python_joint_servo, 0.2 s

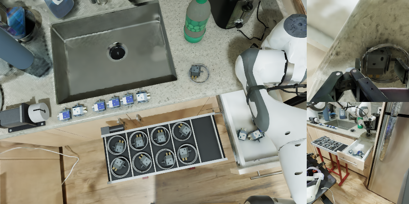R joints -12 56 -2 -60 -6 125 36, 791 -210 29, 12 -14 -98, 74 68 -1, 59. Camera 444 181 850, 26 5 -97, -4 -100 -6
arm.servo_j([-0.207, 0.973, -0.042, -1.047, -0.108, 2.177, 0.635])
arm.gripper.move(0.059)

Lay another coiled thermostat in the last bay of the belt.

arm.servo_j([-0.200, 0.984, -0.052, -1.036, -0.114, 2.191, 0.658])
arm.gripper.move(0.058)
